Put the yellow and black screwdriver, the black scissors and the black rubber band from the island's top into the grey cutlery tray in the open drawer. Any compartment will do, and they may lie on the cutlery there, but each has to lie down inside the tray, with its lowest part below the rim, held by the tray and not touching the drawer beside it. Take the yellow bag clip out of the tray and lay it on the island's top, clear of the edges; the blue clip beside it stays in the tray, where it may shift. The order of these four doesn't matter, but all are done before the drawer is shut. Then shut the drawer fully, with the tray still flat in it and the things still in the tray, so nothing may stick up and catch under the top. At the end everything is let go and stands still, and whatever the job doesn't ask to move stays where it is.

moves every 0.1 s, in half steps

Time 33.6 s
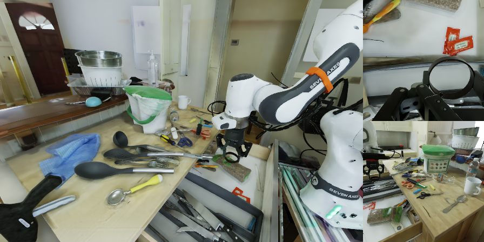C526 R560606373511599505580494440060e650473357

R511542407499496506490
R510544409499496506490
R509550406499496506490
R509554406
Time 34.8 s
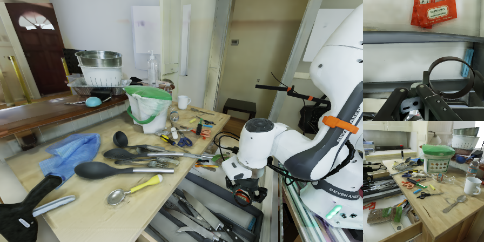C526 R567634345512599507582494443060e628476347

R507598486
R503588490
R499574493499494502490
R494552495498494504490
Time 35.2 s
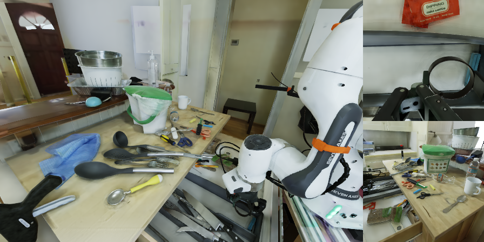C526 R569646344512599507582494443060e615481341

R490542497
R489534499
R489530499
R491526500
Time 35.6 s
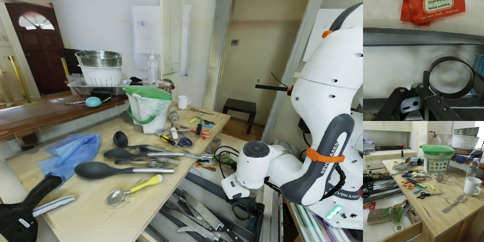C526 R569651344512599508583494444060e610485339

R491522500
R491520500
R492520498
R492520498
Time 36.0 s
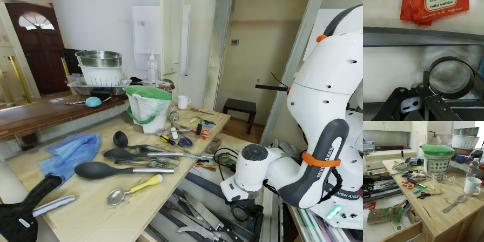C526 R568654344512599508583494444060e607487338

R492518498
R494512499
R494508499
R494504499
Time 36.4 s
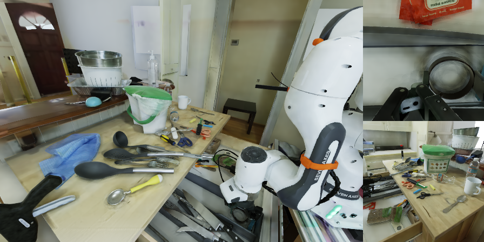C526 R568655344512599508583494444060e605488338

R492500498
R492500498497498505514
R496500500498500504508
R500500500499500502508e498500513
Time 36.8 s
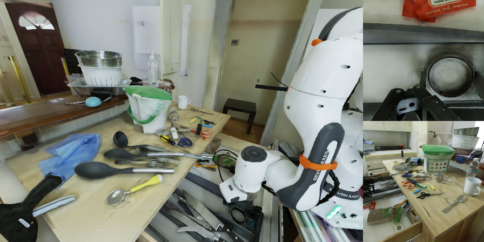C526 R567655344511599507583495444066e604488338

Re498500513
hold
hold
R504498497
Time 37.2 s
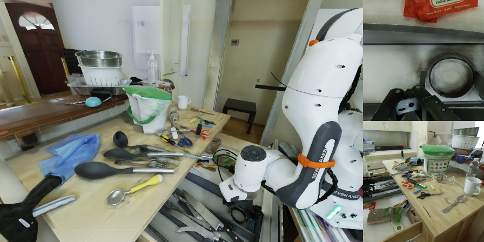C526 R567656344511599506583495445067e604488340

R504498497
hold
hold
hold
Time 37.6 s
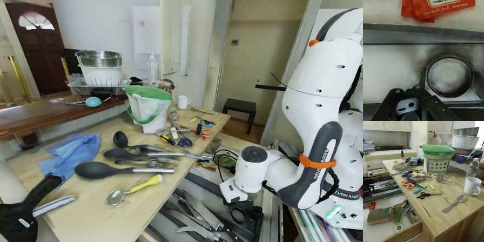C526 R568656343511599507583495444067e604488340

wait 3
R500474500
R500450500
R501406503
R504368504
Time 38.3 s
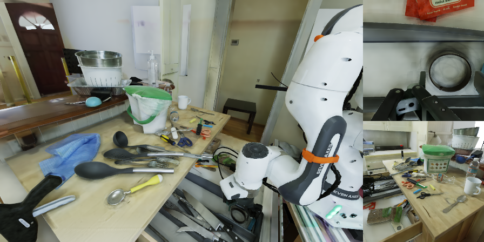C526 R566651344510599507583496445067e610485342

R504354529500514500500
R504352547499526502500
R504368578498538504495
R503384597498544504495
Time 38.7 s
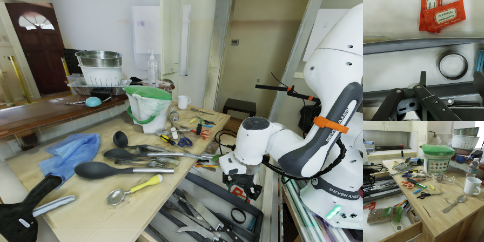C526 R564633350509599506577497436066e628476348

R500396612498550504494
R496402614499552502500
R492404614501554503500
R486404614501554503500
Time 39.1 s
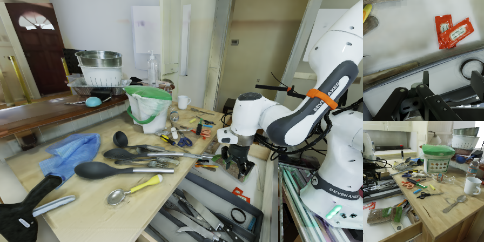C526 R563618370506600504555500416060e644473355

R483406614501554503495
R482406616499554502495
R485418606499548502494
R486428596500542500500
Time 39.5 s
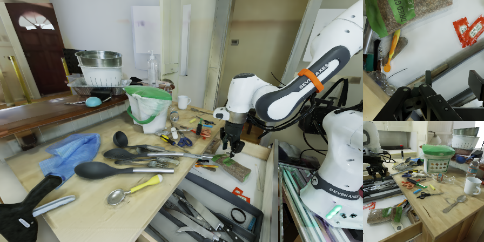C526 R560605388503600503530502405053e651473357

R489450562498530499500
R489460557499528497500
R487464561498530499500
R487462572498534499500
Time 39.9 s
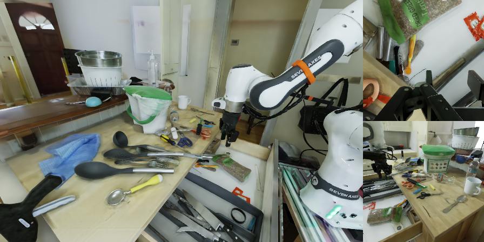C526 R558599398501600504515504401052e652473358

R484464581496536498495
R481468587496538498495
R478478589496538498494
R475486590496538498500
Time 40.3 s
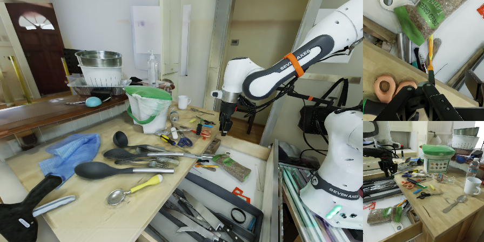C526 R557594410499600505498505400047e652473359

R473490589495538497500
R471498589495536497500
R470502592495536497500
R470506592495536497500
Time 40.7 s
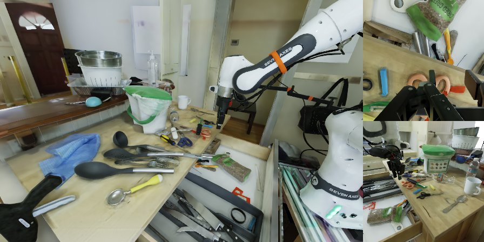C526 R555592426497600505476504403045e643474361

R469508594496536498494
R467510593496536498494
R465510592496536498500
R464512594496536498500
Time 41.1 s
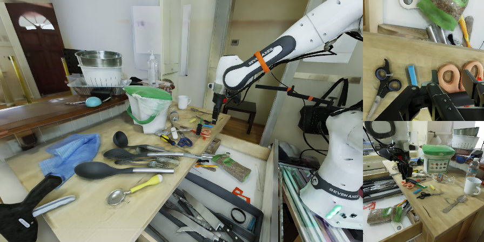C526 R553593440496600505458503409039e634476363

R463512596496536498500
R463514596496534498500
R462514595496534500495
R462514595496534500495
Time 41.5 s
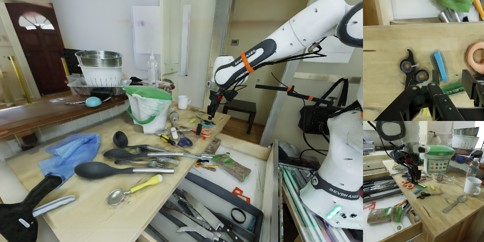C526 R552594453496600506444503417038e625479366

R461512592496534500500
R460512589496532500500
R461512579496528500500
R460512567496524500500
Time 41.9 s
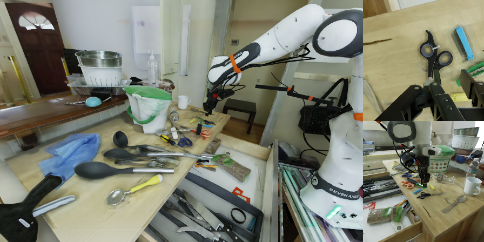C526 R550595469495600508429502430034e615485372

R462512555496520500500
R463510542496516500500
R465508525496510500500
R466508519494508499500
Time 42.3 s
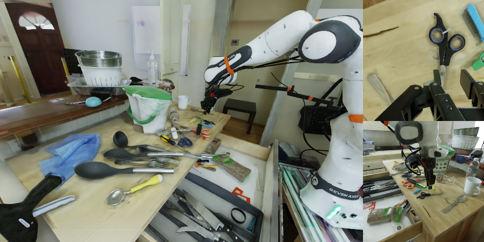C526 R548595476495599509423502436034e611489375

R469506513494506499500
R469506513493506501500e477524520
R471506513495506502500e479524521
R470508512495506502500
